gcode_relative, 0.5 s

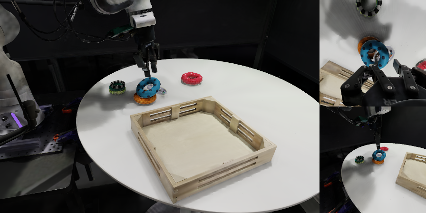R 501 -7 98, 14 -13 -98, 67 74 0, 45. Camera 376 -760 434, 18 82 -54, 98 -20 1

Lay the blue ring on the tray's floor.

G91 G1 X2.0 Y-1.8 Z-15.9 A0.0 B0.0 C0.0 S44.9
